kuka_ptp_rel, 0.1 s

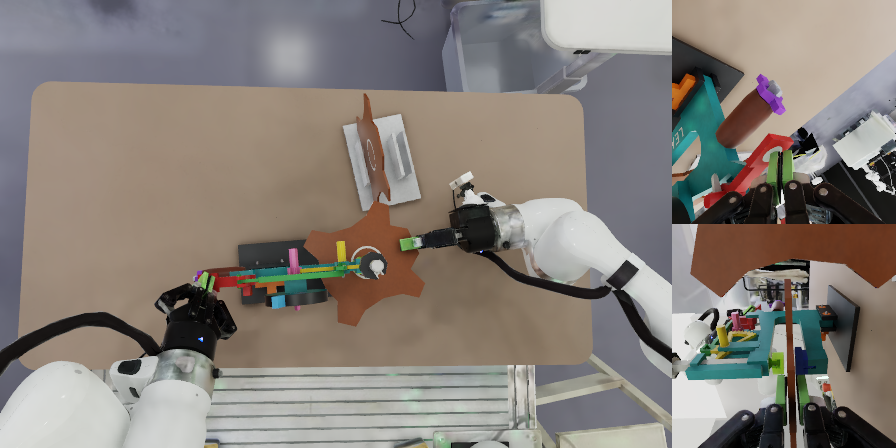R joints -70 77 74 -122 20 127 -26, 512 -180 111, -16 99 1, 0 1 -100, 7. L joints -50 -29 17 -151 60 145 142, 444 176 215, 65 0 -76, 46 80 39, 0. Camera 476 10 1020, 8 -6 -99, 0 -100 6

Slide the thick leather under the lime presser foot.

R: PTP_REL {A1 0.28, A2 0.18, A3 -0.11, A4 -0.48, A5 0.05, A6 0.77, A7 -0.32}
R: GRIP(0.0)
